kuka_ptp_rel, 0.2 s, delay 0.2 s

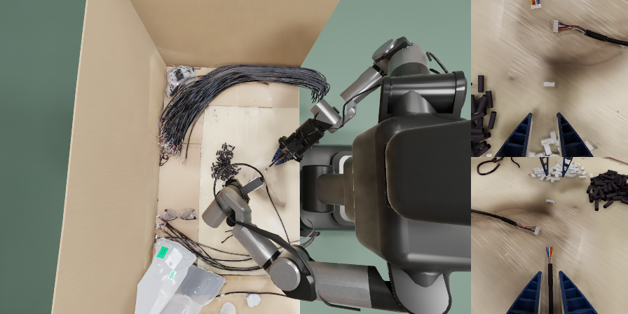R joints 20 -46 38 -112 163 -6 85, 222 -103 31, 59 57 -58, 70 -72 0, 17. L joints -69 17 -66 -46 -94 -77 19, 365 18 45, -28 -20 -94, -55 83 -1, 24. Camera 405 -11 1096, -1 -10 -100, -100 -2 1

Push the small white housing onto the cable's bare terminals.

R: GRIP(16.7)
L: PTP_REL {A1 0.31, A2 -0.09, A3 -0.27, A4 -0.29, A5 -0.32, A6 0.37, A7 -0.38}
L: GRIP(23.9)
